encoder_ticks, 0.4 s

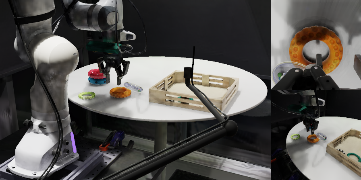R joints -23 -9 25 -155 5 146 -2, 408 10 54, 1 0 -100, -1 100 0, 48. Camera -813 -697 503, 85 42 -32, 45 -89 0
1791,1945,2330,288,2103,3705,2027,48

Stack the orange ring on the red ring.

1774,2026,2340,290,2049,3767,2069,48
